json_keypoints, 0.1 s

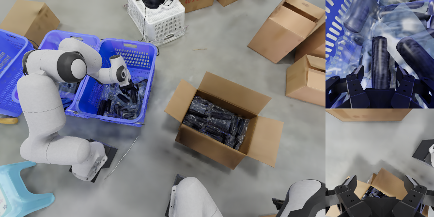R 154 -600 487, 0 -2 -100, -47 88 -2, 85. L 486 291 84, -26 -30 -92, -54 83 -11, 60. Camera 115 -107 1134, 31 12 -94, 36 -93 0
{"right": {"points": [154.6, -597.5, 606.7, 179.1, -646.2, 487.6, 129.6, -553.7, 485.8]}, "left": {"points": [517.2, 326.8, 194.1, 464.4, 324.5, 79.2, 507.5, 258.1, 88.4]}}

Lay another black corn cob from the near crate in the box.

{"right": {"points": [154.4, -597.8, 606.7, 179.1, -646.3, 487.6, 129.7, -553.8, 485.8]}, "left": {"points": [512.5, 322.0, 176.0, 460.1, 319.8, 60.9, 503.3, 253.4, 70.1]}}
